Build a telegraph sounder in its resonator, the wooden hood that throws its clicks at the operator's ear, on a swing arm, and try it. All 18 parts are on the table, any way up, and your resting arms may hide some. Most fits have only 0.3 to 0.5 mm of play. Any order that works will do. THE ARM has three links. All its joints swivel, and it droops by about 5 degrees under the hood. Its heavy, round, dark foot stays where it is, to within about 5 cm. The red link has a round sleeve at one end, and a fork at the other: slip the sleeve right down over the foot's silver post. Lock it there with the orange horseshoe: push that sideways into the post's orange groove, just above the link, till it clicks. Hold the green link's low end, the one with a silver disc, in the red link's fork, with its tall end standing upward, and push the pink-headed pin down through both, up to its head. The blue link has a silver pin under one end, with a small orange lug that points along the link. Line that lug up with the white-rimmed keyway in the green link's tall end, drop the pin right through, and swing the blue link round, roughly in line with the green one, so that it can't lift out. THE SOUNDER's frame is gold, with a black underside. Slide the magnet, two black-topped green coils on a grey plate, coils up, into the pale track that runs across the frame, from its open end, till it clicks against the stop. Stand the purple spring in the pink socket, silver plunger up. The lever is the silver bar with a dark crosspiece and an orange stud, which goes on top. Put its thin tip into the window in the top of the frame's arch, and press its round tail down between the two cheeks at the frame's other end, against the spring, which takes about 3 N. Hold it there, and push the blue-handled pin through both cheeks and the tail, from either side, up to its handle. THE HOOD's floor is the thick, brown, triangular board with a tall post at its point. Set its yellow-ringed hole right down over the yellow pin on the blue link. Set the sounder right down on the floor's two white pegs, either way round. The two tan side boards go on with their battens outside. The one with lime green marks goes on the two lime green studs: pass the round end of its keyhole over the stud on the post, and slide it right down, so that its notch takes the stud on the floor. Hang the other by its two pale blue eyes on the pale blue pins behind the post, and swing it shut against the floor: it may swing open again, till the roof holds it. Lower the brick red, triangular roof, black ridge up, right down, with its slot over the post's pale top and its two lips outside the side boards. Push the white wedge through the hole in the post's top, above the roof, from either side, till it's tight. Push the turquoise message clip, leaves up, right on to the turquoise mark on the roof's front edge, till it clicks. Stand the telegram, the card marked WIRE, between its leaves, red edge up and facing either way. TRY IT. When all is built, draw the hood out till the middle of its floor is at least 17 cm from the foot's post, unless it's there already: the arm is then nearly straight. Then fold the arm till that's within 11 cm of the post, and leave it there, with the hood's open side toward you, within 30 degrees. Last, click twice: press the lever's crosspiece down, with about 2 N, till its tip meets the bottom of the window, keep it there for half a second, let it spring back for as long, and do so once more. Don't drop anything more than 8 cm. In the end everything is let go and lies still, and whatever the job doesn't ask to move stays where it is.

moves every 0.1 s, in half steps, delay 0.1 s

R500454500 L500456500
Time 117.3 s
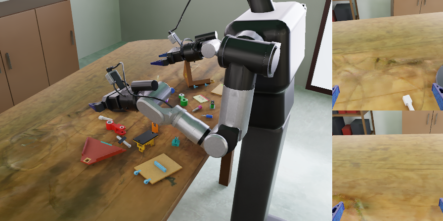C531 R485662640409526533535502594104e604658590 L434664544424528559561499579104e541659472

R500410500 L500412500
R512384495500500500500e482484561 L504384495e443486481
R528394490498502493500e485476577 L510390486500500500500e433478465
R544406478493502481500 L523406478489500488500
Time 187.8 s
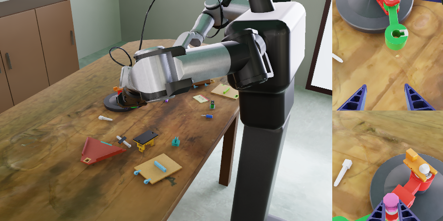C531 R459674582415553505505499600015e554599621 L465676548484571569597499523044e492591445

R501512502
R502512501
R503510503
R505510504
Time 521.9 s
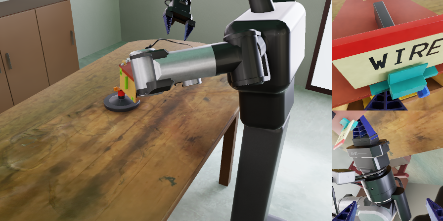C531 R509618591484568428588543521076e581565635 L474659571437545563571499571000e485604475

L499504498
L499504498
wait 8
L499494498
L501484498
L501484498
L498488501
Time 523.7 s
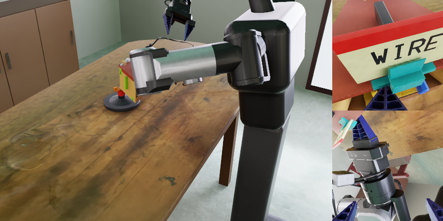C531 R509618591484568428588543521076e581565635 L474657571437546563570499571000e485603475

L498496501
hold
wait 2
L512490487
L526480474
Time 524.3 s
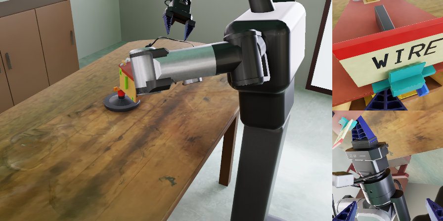C531 R509618591484568428588543521076e581565635 L474656570437546562570500571000e485602474

L522486483
L519488485
L521486479
L522486482
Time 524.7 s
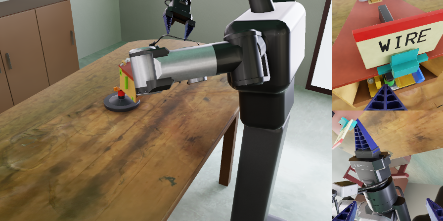C531 R509618591484568428588543521076e581565635 L479653565437546563570500571000e485602473

L514494489
L511494491502500499520e502508492
L512494489502500499520
L512496489500500500514
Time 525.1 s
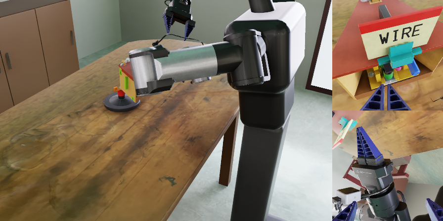C531 R509618591484568428588543521076e581565635 L481651563437545563570499571018e485602471

L511494491500500500522
L511494491500500500521
L511496491500500500512
L509496492
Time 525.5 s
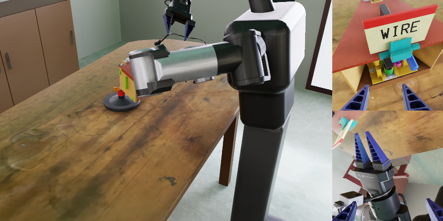C531 R509618591484568428588543521076e581565635 L483650561436545563570499571040e485602471

L507500496
L502502499
hold
L502502499
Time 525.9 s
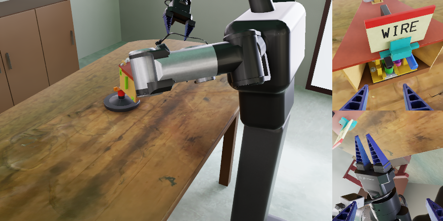C531 R509618591484568428588543521076e581565635 L483649561436544563570499571040e485602471

L502502499
hold
hold
hold
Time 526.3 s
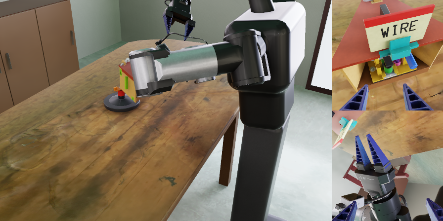C531 R509618591484568428588543521076e581565635 L484649561437545563570499571040e485602471

hold
hold
hold
hold
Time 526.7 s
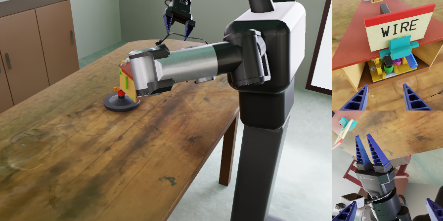C531 R509618591484568428588543521076e581565635 L484649561437545563570499571040e485602471

hold
hold
hold
hold
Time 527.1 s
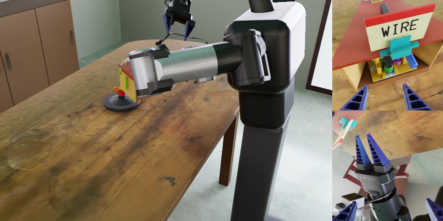C531 R509618591484568428588543521076e581565635 L484649561437545563570499571040e485602471

done
